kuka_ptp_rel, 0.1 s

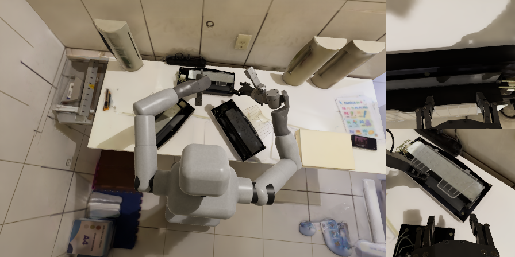R joints 46 44 -27 -97 36 67 33, 558 -160 207, 56 52 -64, 68 -73 0, 58. L joints -101 9 118 -62 24 -26 -49, 629 39 94, 49 -2 -87, 3 100 -1, 72. Camera -12 48 1175, 30 1 -95, 10 -100 2

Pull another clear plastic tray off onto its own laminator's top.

R: GRIP(58.0)
L: PTP_REL {A1 -0.08, A2 0.08, A3 -0.01, A4 -0.17, A5 -0.04, A6 0.07, A7 -0.05}
L: GRIP(72.4)
